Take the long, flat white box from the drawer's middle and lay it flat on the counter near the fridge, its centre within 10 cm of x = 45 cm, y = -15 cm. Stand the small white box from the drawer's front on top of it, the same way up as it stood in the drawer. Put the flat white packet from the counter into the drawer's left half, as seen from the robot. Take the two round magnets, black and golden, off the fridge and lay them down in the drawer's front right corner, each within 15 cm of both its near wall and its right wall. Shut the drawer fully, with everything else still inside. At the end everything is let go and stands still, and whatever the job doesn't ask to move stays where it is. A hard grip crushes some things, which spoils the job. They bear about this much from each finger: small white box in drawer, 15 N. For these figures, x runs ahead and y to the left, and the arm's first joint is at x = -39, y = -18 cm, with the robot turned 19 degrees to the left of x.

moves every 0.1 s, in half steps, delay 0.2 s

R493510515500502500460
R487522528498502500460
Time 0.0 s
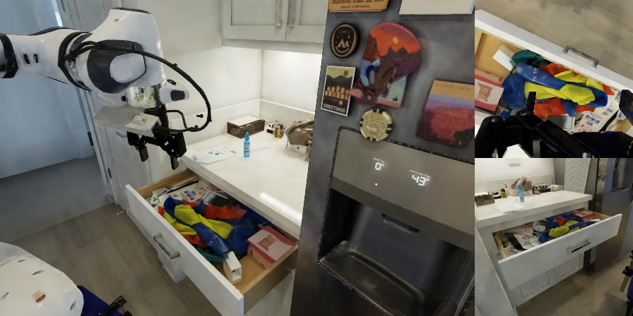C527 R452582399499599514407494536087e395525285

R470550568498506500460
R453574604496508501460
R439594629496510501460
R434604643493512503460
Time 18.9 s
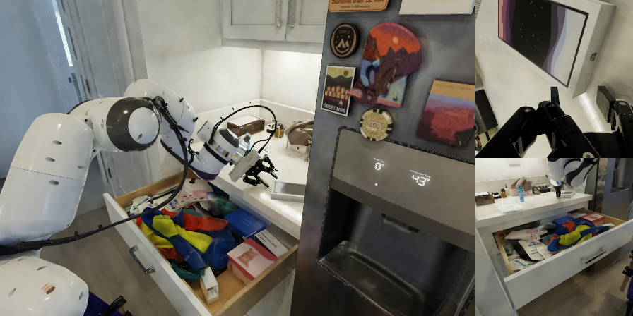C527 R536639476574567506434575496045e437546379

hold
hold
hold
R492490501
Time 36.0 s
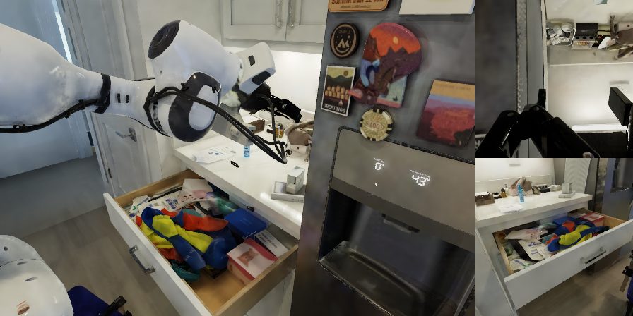C527 R533547403568548555438499578068e401519297

R519362406526504454500
R517376416522504455500
R515386425519504459500
R509402447514502464500
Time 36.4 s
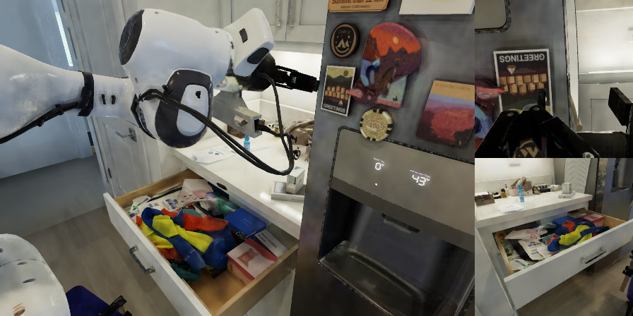C527 R537525387579524557442496582068e396522291

R507414463509500469500
R500436480504498474500
R495452491502496478500
R492470501499496484500
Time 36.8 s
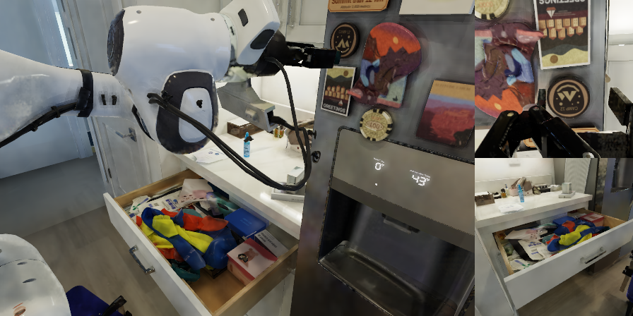C527 R541510376584506554446496584068e396523288

R488480508498496486500
R488486510496496487500
R488488512496496487500
R488490512496496489500
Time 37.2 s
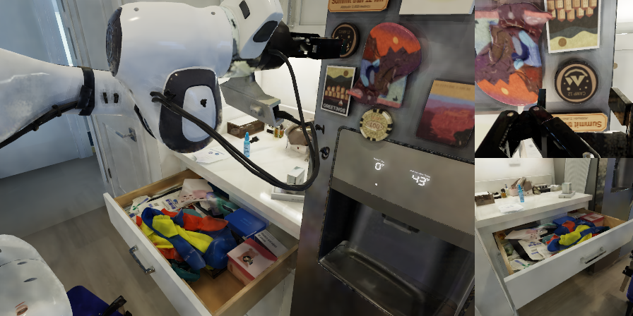C527 R542507375584503554446496584068e397523288

R488490512496496489500
R490494510495496491500
R493498505497496493500
R496502501
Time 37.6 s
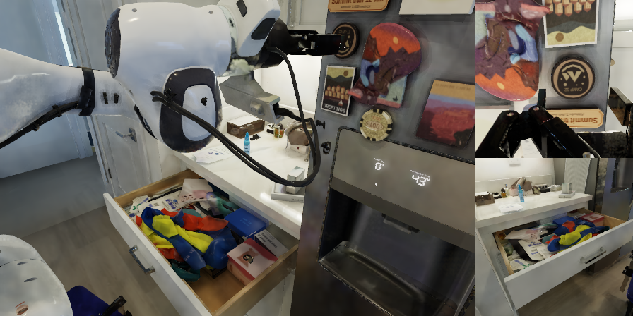C527 R541506376583501555445498583068e398523287

R496504499
R496504499
R496504499
R496504499
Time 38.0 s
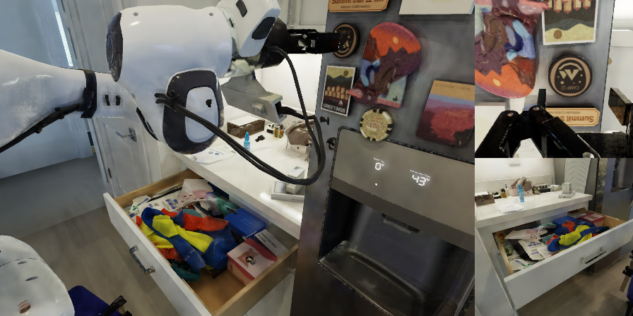C527 R541505376583500556444500583068e398523287

R496502499
R496500497
R496500497
hold
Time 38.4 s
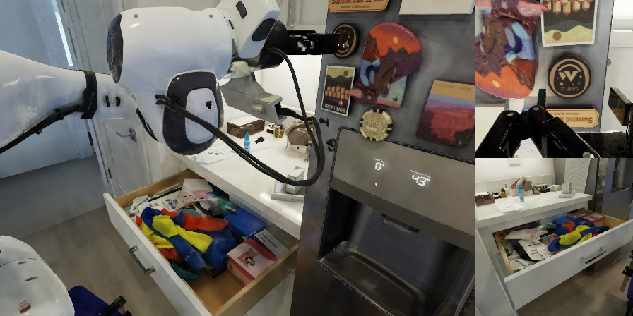C527 R541506376583500556444500583068e398523287

hold
hold
hold
hold
